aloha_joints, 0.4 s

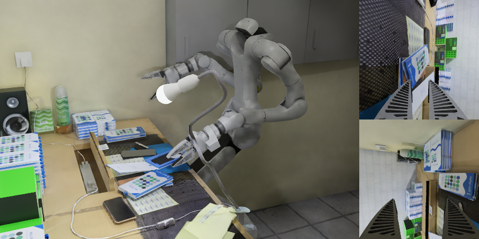R joints -127 12 9 -167 96 -14 -56, 434 -253 267, 92 0 -38, -38 0 -92, 119. L joints 127 -5 1 -136 -86 -2 28, 472 249 81, 90 8 -42, 42 4 91, 41. Camera 972 1679 820, -33 -88 -34, -94 35 0
[2.210, -0.084, 0.009, -2.369, -1.501, -0.039, 0.496, 0.34, -2.217, 0.212, 0.163, -2.911, 1.683, -0.252, -0.984, 0.99]

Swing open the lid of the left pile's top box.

[2.185, -0.083, 0.002, -2.308, -1.506, -0.040, 0.456, 0.36, -2.217, 0.212, 0.163, -2.911, 1.683, -0.252, -0.984, 0.99]
